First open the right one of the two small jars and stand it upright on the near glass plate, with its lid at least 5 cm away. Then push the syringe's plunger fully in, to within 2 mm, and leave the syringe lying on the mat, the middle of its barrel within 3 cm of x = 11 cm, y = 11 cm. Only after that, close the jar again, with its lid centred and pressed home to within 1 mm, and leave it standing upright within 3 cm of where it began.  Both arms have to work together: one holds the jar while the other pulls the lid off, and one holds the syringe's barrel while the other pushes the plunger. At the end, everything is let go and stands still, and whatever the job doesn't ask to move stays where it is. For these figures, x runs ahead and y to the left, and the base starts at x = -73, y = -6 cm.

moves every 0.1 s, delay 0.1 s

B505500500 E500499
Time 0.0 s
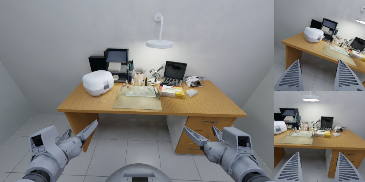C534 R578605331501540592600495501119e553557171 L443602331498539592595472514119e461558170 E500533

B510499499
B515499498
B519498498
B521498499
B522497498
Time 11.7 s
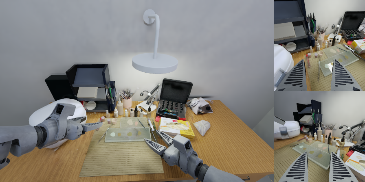C533 R518634341440532574578499563074e569586193 L441612346526564572593503463092e398576211 E500533

R479506507502492500492 L500501507498507504495e474479521
R471511506502489501492 L502503508497509505494e469469525
R468513508502488501500 L499504510496509508500
R480507508502493500500 L499501508498506505500
R480506508502493500492 L498500508498506505495e480470521
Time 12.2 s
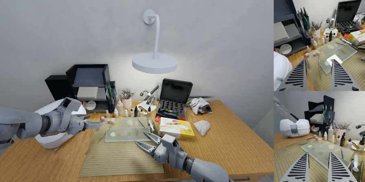C533 R504640343429530563566499575065e572594205 L443614350530570564587508451086e385566224 E500533

R471511506502489501492 L500503509497508506495e477459527
R469513508502488500500 L498504511496509508500
R481506509502493500500 L499502507498506505500
R480506509503493500493 L500499509498507505495e489465521
R472511507502489501493 L501502509497509506495e489455529
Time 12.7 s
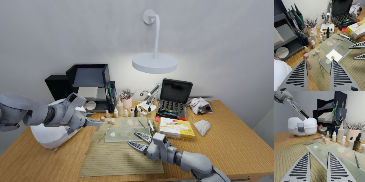C534 R491646345419528552554499584055e572599218 L443615353532576556579512440079e378551236 E500533

R469513509502488501500 L500504510496510508500
R473509511503490501500 L502505511495512508495
R476507510503492501500 L501501517495515510495
R487503508502495500500 L499499520496515511492
R496498506 L496492525498515512495e504502548
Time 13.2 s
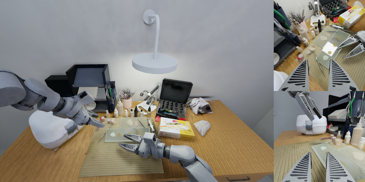C533 R478652348411525538538497592050e569604233 L445623355532587537561511421067e376530256 E500533

R499497503 L501487531498517511492e505525553
R499499501 L509485534497520512495e510525563
L513484537496522512492e516515571
L513482539495523513495e521503574
L511483538496522514492e525492571
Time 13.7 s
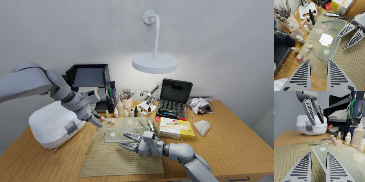C533 R477652349411525537538497593050e568604235 L445627360527593523541511410055e379533273 E500533

L510483537497521513495e528484563
L510484536498519511493e528481552
L509489532498517509495
L508497527497516508493
L507503523497516508500
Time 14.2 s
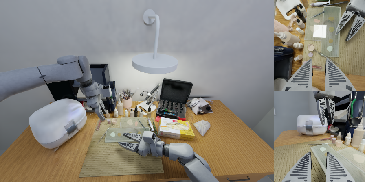C533 R477652349411525537538496593050e568604235 L447628371511599506507505400042e392528299 E500533

L505503525499514507495
L505504523500511505500e526485523
L504508516500509504500
L504505515501507503500
L502506510501504503500
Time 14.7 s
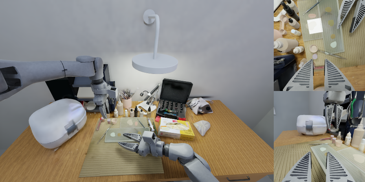C533 R477652349411525537538496593050e568604235 L449633379501600500487500401036e404522312 E500533

L501506507501503502500e512489508
L501506505e511486507
L501497511502502500500
L501499509501502501500
L501503505
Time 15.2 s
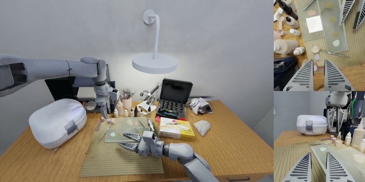C533 R477652349411525537538496593050e568604235 L449636382499600500482500402036e409519315 E500533

L501504504501502501500e509490505
L500504504e509487505
L502494509
L502495506
L502498502
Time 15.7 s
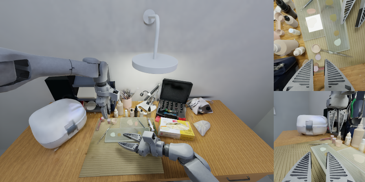C533 R477652349411525537538496593050e568604235 L449638383497600501480500402036e412517316 E500533

L502499502
L502499502
hold
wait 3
L500507501
L500514501
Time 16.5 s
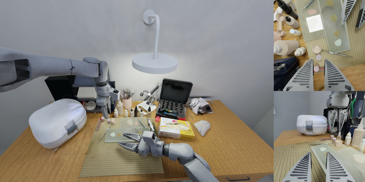C533 R477652349411525537538496593050e568604235 L449638383498600502480501402036e412517317 E500533

L500521499
L500524499e510506505
L499522499e510504505
L501514502
L501507501
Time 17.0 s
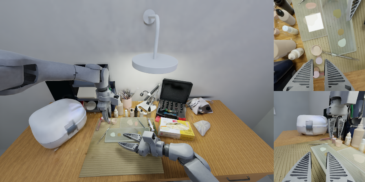C533 R477652349411525537538496593050e568604235 L449647384498600502480501402036e415520318 E500533

L501505498
L500502498499501500494
L500502498499501500494
L500501498500500500488
L500501498500500500488
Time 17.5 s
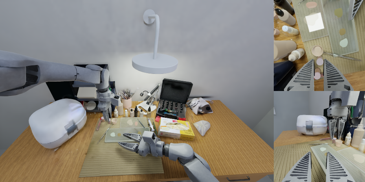C533 R477652349411525537538496593050e568604235 L449649384498600501480501402025e416520319 E500533

L499501499500500500488
L499501499500500500488
L499501499500500500494
L500500500500500500494
L500491500500500500494
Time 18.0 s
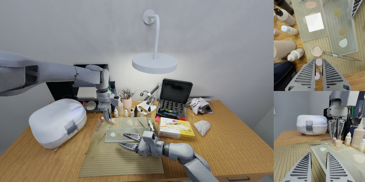C533 R477652349411525537538496593050e568604235 L449649384498600502480501402023e415520318 E500533

L500481500500500500504
L503467494
L506459489500501500500
L511475480e491475492
L514494473501502500500e493483494
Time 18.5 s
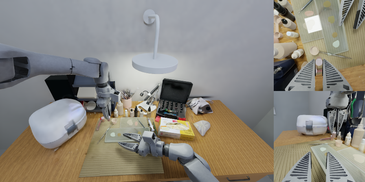C533 R477652349411525537538496593050e568604235 L451638379498600500479500402023e412514316 E500533

L515500472
L515502470501502500500
L515504468
L515505469500502500500
L509502482
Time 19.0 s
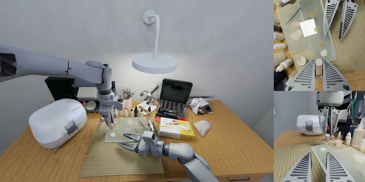C533 R477652349411525537538496593050e568604235 L459639364497600501475501403023e409510314 E500533

L507504484
L508506483500501500500
L509507481
L507505485
L506504488
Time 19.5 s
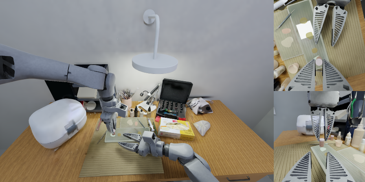C533 R477652349411525537538496593050e568604235 L463642355497600501474500404023e408511314 E500533

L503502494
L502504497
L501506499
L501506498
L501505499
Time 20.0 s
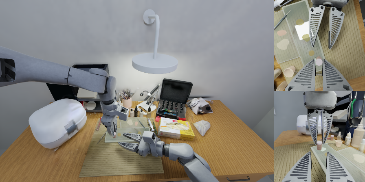C533 R477652349411525537538496593050e568604235 L464644353497600501474500404023e408513314 E500533

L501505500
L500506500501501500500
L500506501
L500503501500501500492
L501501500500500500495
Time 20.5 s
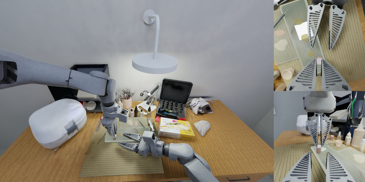C533 R477652349411525537538496593050e568604235 L464646353498600502473501404012e409514314 E500533

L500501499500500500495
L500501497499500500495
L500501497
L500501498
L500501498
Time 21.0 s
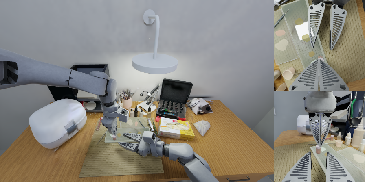C533 R477652349411525537538496593050e568604235 L464646353498600502473501404000e409514314 E500533

L500501498
L500496498500500500514
L500491498500500500508
L499490497500500500526
L499490499501500500519
L499493499500500500521
L499495500500500500512
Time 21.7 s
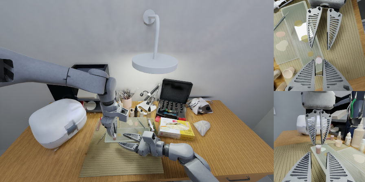C533 R477652349411525537538496593050e568604235 L464643351498600501472501404027e408513313 E500533

L499497502501499500507
L499498501
L500498502
L500498503
L500498503
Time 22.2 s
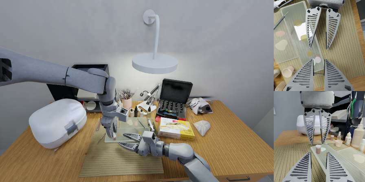C533 R477652349411525537538496593050e568604235 L464643351498600501473500404035e407512313 E500533

L500499502
hold
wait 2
L500505501
L500509501
L500510500
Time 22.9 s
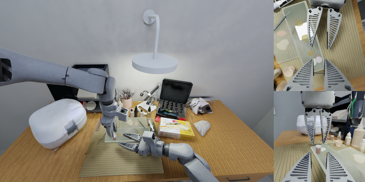C533 R477652349411525537538496593050e568604235 L464643351498600502473501404035e407513313 E500533

L500509500
L500509500
L500508500
L500508500
L500506500
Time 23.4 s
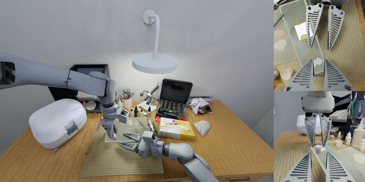C533 R477652349411525537538496593050e568604235 L464647351498600502474501404035e408515314 E500533

L500504500
L499502500
L499502501500501500494
L500502501500501500494
L499501501499500500488
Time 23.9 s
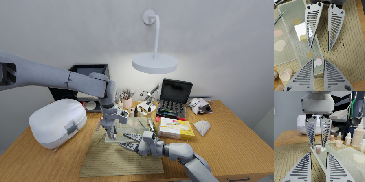C533 R477652349411525537538496593050e568604235 L464648351498600502473501404031e408515314 E500533

L499501500499500500488
L500501499500501500488
L500501499500501500488
L500500498500500500494
L500500499499500500494
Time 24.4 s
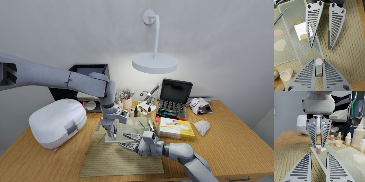C533 R477652349411525537538496593050e568604235 L464648352498600502473501404023e408515314 E500533

L501498500499500500494
L501496502500500500504
L501497501
hold
hold
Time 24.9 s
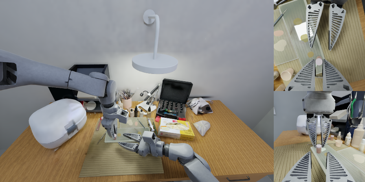C533 R477652349411525537538496593050e568604235 L464647352498600502472501404023e408515314 E500533

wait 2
R492503503
R485506506
R483506508
R485504508
R487503507
R490502505
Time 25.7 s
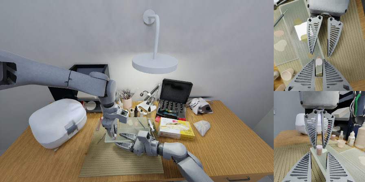C533 R471654351411526537537497593050e564605238 L464647352498600502473501404023e408515314 E500533

R494501503
R495501503
R495501503
R494501503
R494501503
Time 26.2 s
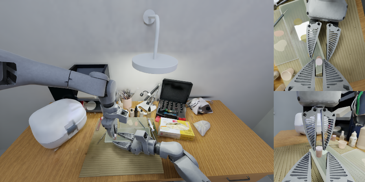C533 R468655352411525537537497593050e562605240 L464647352498600502473501404023e408515314 E500533

R494501503
R495501503
R497501502500500500494
R498500501500501500494
R499501500500500500488
